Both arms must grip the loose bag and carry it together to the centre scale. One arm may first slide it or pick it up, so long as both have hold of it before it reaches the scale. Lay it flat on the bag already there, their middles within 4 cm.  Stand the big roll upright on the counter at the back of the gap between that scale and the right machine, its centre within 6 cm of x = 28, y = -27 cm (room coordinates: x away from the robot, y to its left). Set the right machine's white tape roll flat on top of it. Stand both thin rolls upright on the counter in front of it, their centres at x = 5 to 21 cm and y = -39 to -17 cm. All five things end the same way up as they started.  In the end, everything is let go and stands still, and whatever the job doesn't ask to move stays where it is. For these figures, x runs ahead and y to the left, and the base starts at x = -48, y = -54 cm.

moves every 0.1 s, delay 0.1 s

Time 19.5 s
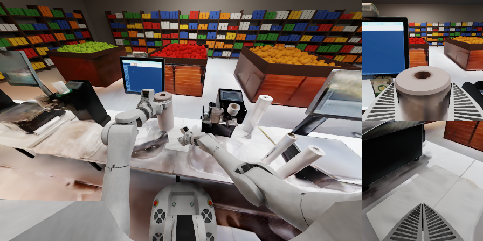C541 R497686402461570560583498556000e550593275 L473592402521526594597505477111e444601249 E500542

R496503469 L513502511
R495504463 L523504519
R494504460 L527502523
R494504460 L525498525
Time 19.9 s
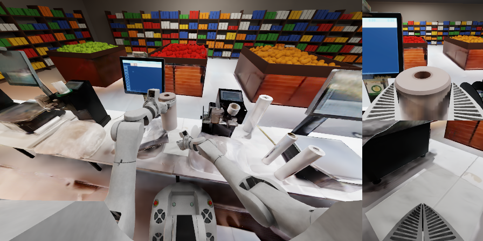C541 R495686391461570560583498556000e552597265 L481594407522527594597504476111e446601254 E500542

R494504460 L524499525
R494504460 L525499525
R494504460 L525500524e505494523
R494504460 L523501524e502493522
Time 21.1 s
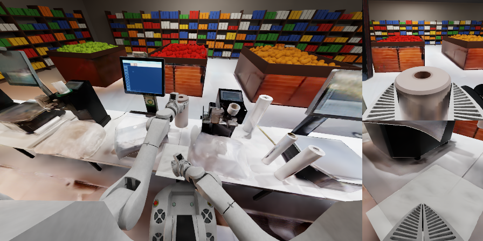C541 R487686347461570560583497556000e556600227 L502612429523527594597504475111e450596272 E500542

R497501478 L499530511
R499501488 L499530511501501500490
R504486495 L498521508
R508471497 L499511506
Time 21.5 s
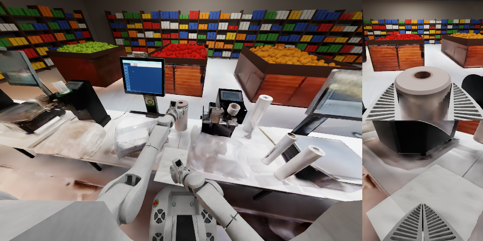C541 R486686340462571560583498556000e557598220 L501626433524527593596505474111e448595275 E500542

R508470499 L500504505
R513474499 L499500503
R518476500 L499498502e494498503
R517479500 L500497502e494498502
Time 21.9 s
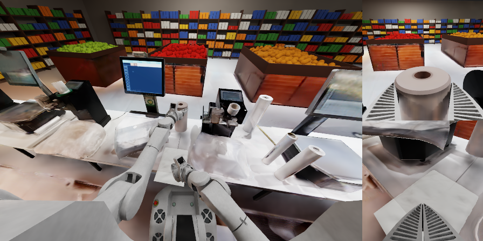C541 R490675338461571559583498556000e560597217 L501629434524527593596505474111e448594276 E500542

R513483499 L498497502
R510486499 L497496502
R508488500 L499496501
R507490501 L500496501
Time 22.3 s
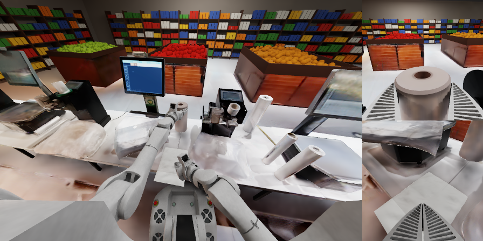C541 R495669338462571559583497556000e563597215 L501629434524527593596505474111e447594277 E500542

R506492501 L500497501
R505493500
R504493500
R504493501
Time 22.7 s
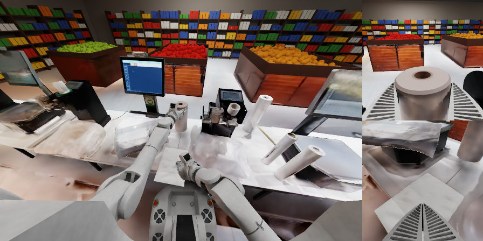C541 R497667337462571559583497556000e565597214 L501629434524526593596505474111e447594277 E500542

R504493501
R504494501
R502496501
R501497502
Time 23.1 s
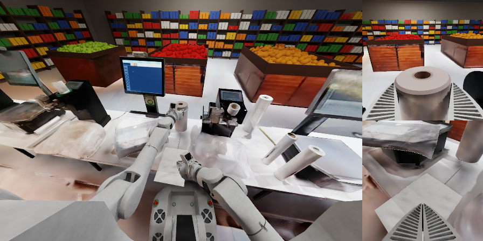C541 R498665337462571559583497556000e565596214 L501629434524526593596505474111e447594277 E500542

R501497502
R500497502
R500497502
R501497502
R501498502
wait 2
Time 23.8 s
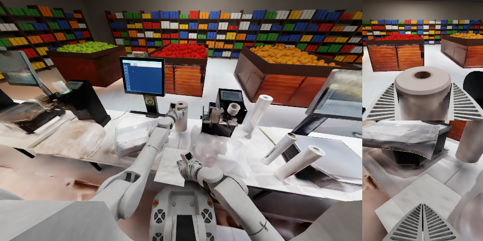C541 R498665337462571559583498556000e566596213 L501629434524526593596505474111e447594277 E500542

R508496500502501500500 L500505500
R516492499503503500500 L500511501
R525489497504506501500 L500517502
R531487496505508501500 L500519502
R531487493505508501500 L500514501
